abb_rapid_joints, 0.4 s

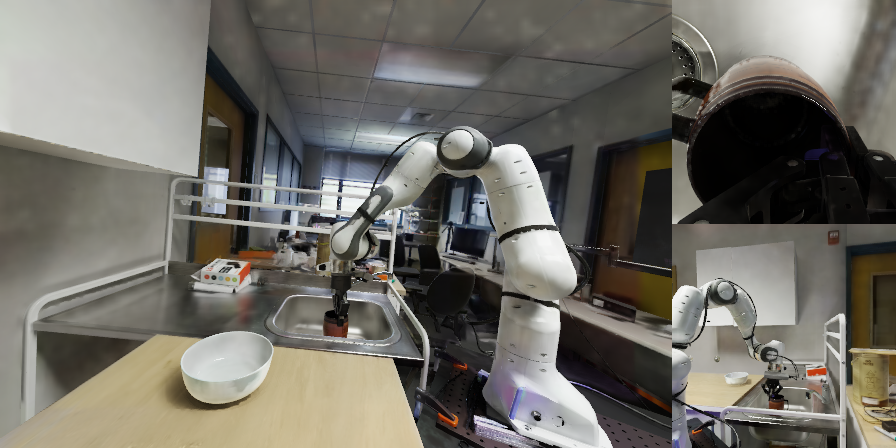R joints 1 19 -2 -129 8 141 -56, 502 9 1, -13 9 -99, -74 65 16, 8. Camera 90 731 383, 54 -84 -5, -83 -54 9
MoveAbsJ [1.1,19.3,-1.8,-129.4,7.9,140.7,-56.2], vmax, fine, tool0;
g_MoveTo 8.2;

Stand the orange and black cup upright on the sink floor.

MoveAbsJ [-0.3,27.7,-0.3,-126.7,10.1,146.4,-59.4], vmax, fine, tool0;
g_MoveTo 0.0;
